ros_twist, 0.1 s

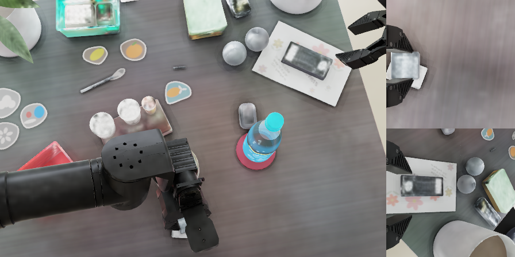R 574 -327 119, 26 43 -87, 85 -52 0, 68. L 239 48 32, -21 -5 -98, -23 97 0, 40. Camera 182 41 967, 27 -2 -96, -9 -100 0

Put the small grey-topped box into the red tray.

right_twist: {linear: {x: 0.000, y: 0.000, z: 0.000}, angular: {x: 0.00, y: 0.00, z: 0.00}}
right_gripper: {position: 0.068}
left_twist: {linear: {x: 0.013, y: 0.010, z: 0.033}, angular: {x: 0.00, y: -0.01, z: 0.10}}
left_gripper: {position: 0.000}
